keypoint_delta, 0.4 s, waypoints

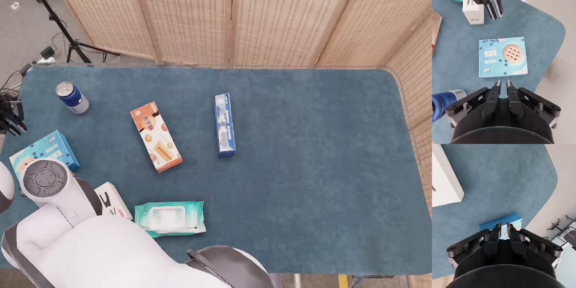R -474 761 164, -50 85 15, -80 -39 -47, 14. L -608 760 335, 19 93 -32, -85 -1 -52, 14. Camera 864, 0 94 35, 100 0 0

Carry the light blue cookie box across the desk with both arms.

R492504504503501504495497500 L497504505499498493507497497
